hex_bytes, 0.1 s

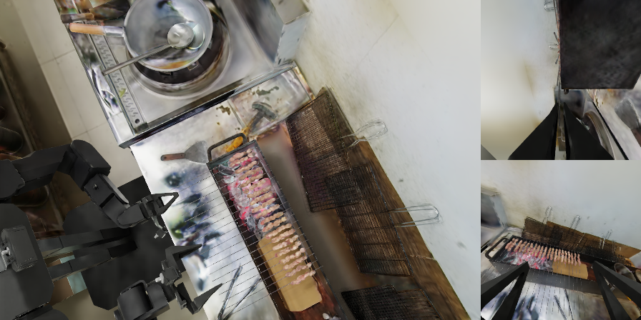R -83 755 -129, 85 33 41, 51 -29 -81, 99. L -225 1036 48, 89 0 45, -1 100 3, 8. Camera 1289, -1 99 16, 100 1 0

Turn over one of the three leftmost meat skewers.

80080080080080080001B800800800800800800FFF
